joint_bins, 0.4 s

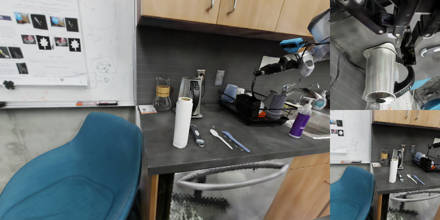R joints -39 9 -12 -106 65 98 65, 548 -302 300, 64 62 -46, -69 72 1, 20. Camera 185 511 370, 76 -53 -38, -55 -83 7

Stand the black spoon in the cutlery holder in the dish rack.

127 136 127 125 131 130 117 1
